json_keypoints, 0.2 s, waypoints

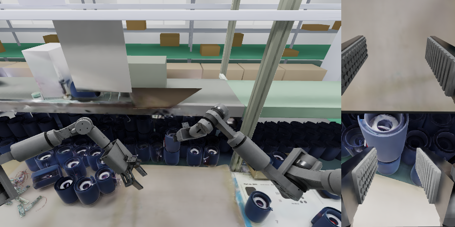R 652 -60 261, 67 14 -73, 24 -97 4, 39. L 472 119 183, -14 -57 -81, -99 10 10, 58. Base. Camera 54 -2 790, 84 0 -55, 0 -100 0
{"right": {"points": [571.4, -75.8, 348.3, 644.7, -31.2, 259.4, 658.7, -88.1, 261.8]}, "left": {"points": [488.2, 187.1, 280.4, 433.4, 123.1, 186.5, 510.6, 115.4, 179.0]}, "base": [0.0, 0.0, 0.000]}

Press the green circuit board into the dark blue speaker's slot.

{"right": {"points": [547.7, -79.5, 347.7, 620.4, -35.4, 257.8, 634.9, -93.5, 261.1]}, "left": {"points": [488.8, 186.6, 280.4, 432.3, 122.9, 186.8, 511.8, 114.7, 178.9]}}
